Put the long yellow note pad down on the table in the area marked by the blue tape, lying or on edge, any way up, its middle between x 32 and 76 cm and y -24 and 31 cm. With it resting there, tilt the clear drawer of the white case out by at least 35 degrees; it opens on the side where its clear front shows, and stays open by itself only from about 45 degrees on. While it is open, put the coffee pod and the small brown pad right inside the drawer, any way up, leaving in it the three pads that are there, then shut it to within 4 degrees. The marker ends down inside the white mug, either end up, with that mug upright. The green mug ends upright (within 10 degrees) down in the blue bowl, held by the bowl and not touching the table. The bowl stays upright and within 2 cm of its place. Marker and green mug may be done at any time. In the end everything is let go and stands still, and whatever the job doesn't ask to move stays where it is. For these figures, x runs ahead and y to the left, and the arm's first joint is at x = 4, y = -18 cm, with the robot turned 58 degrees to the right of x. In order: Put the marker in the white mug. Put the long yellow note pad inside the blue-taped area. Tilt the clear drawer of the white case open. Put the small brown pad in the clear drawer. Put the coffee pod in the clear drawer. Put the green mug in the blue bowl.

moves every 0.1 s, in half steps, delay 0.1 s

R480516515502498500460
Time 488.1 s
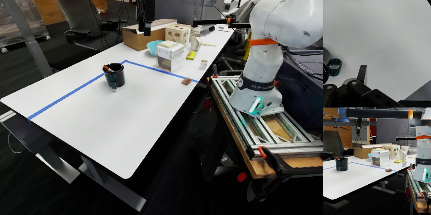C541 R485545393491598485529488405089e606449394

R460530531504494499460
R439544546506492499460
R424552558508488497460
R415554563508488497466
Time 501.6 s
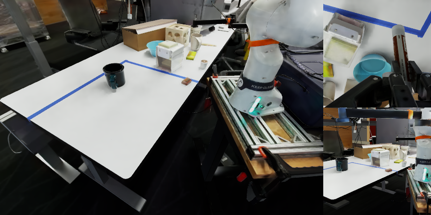C541 R466527451508594533403500525017e575450395

R495502505
R497502506
R497502506
R497502504
R497502504
R497502504
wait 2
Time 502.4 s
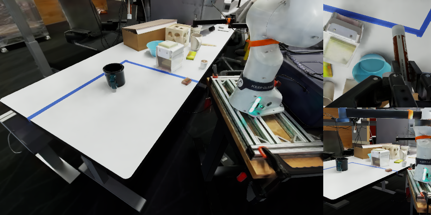C541 R465528451508594533403500525017e575450395

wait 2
R498496500
R498496500
R523506523500506500490
R546516549498510500490
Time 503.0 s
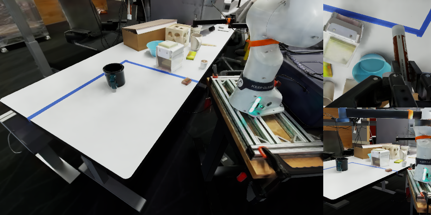C541 R466528452508594533403500525017e575451396

R582532582498518502490
R609546603496522501490
R628552610496524503490
R635554609493524505490
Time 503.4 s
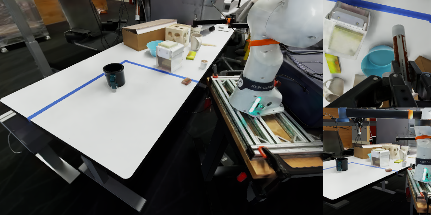C541 R478533468513594532407501536017e577450398

R635554603493524507490
R632556599495524507490
R630556596495524505490
R628556596495524505490
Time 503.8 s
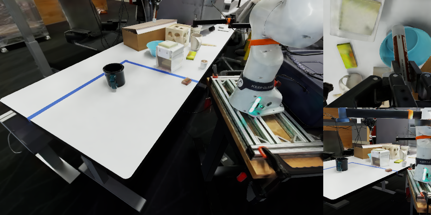C541 R498540488516594529413500550017e583450402

R626556598496522503490
R624558601496522503490
R621558605496520501490
R619562607496522501490
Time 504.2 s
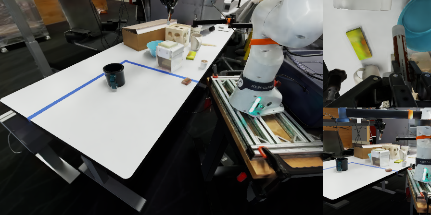C541 R518547505519595527421498562017e584450404

R615564608494522501490
R612566612494522501490
R611562618496524499490
R610558624498524498490
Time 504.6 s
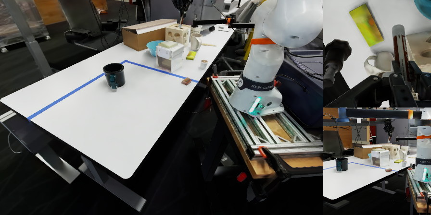C541 R535555520520595522429498571017e579452408

R610556628499524496490
R609556632499524496490
R606554629499522496490
R598554626501520496490
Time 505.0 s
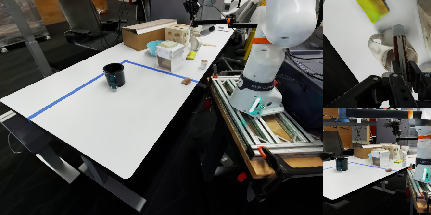C541 R556563540524595518442499581017e565460418

R577544605501516496490
R557536586500512498490
R527520556500506500490
R504508533
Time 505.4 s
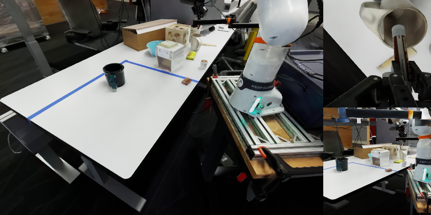C541 R568570552528594517449500586017e559467427

R490498515
R485494506
R486494502497498506490
R490494499495498505490
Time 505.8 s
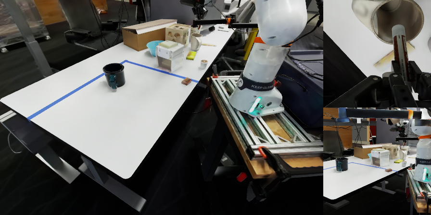C541 R568571555529594518449499586017e558470430

R494496497
R499498496
hold
hold
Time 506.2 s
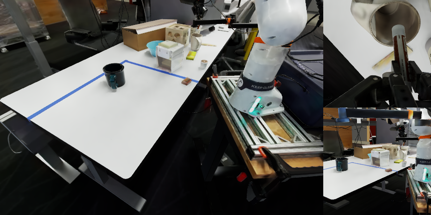C541 R568570555527595516449500586017e558470430

hold
hold
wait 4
R506528501
R510558499
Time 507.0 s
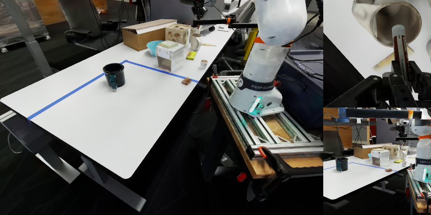C541 R568570555527595516449500586017e558471431

R512564502
R510576501
R504574503
R500570500506498499490
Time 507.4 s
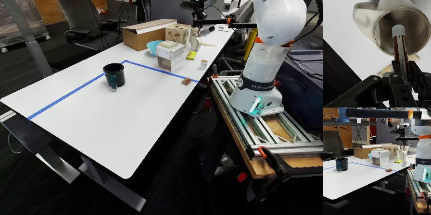C541 R569581554527595513450502586017e556474434

R500548500506498501490
R498538500506498501490
R496532499506498501490
R496530499506498503490
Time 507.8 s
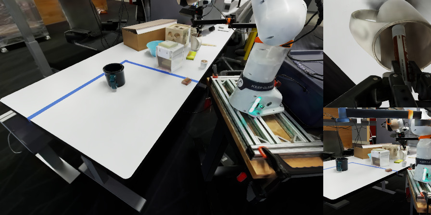C541 R568588554528595513449503586017e554477436

R496528497506500503490
R498524498506500501490
R498522500506500501490
R498520500508500501490
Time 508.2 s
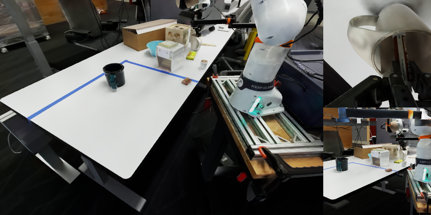C541 R568591553528595513449503586017e553479436

R498522500508500503490
R498520498506500503490
R500514498506500501490
R500508500506500501490
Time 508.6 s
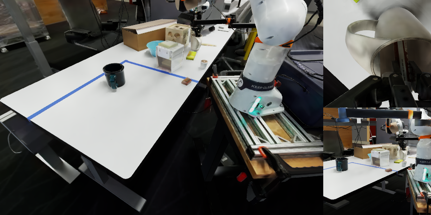C541 R567594553528595513449503586017e552480437

R500504502508500501490
R500502502508500503490
R500500500506500503490
R500502500506500503490
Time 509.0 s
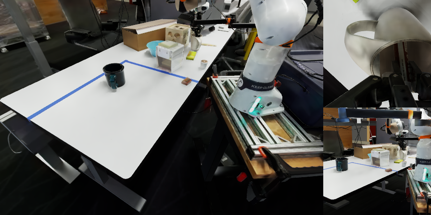C541 R567594554528595514449502586017e552480437

hold
R499500496
R497496494
R497494494
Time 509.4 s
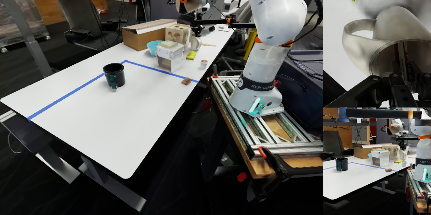C541 R568595554528595516449500586017e552480437

R495492495
R497494496
R497496496
R499498496500500500514
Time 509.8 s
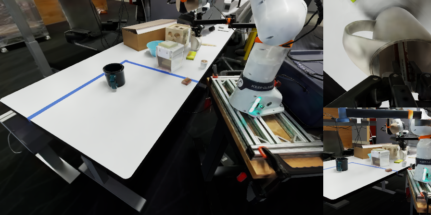C541 R567595554527595516449500586017e552479437

R500500498500500498511
R500502500500500498511
hold
hold
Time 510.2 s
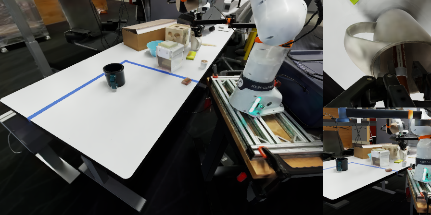C541 R567595553526595516449500586028e553479436

R504500503
R504500503
R504500503
R504500503
R504500503
R504500503
R504500503
R504500503
R504500503
R504500503
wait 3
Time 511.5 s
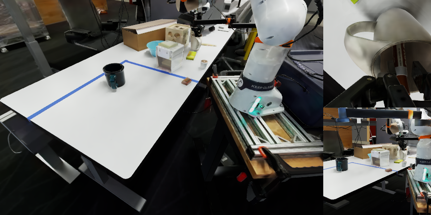C541 R567594553527595516449500586028e553479436

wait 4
R502488502
R503476504
R505458505
R505444505
R499432494490494503500
R495424479481486504500
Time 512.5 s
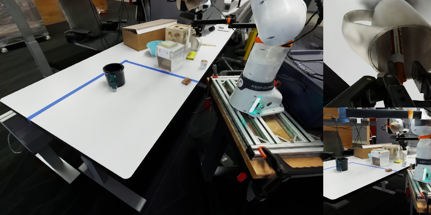C541 R569589556529594518448499586028e553478435

R476440452463466505500
R461458432449448507500
R447478416440436512500
R439492413437428516500
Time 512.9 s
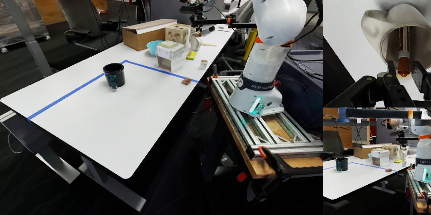C541 R565583548527596505433515573028e556475434

R438496409440426524500
R434498404441424530500
R428504404442426539500
R420510402444428545500
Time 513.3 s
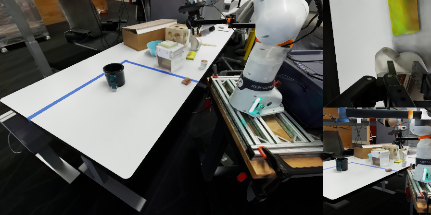C541 R559585537522597488414525544028e559474435

R416524418445434545500
R418538434446440543500
R429542458453450536500
R440546480460460531500
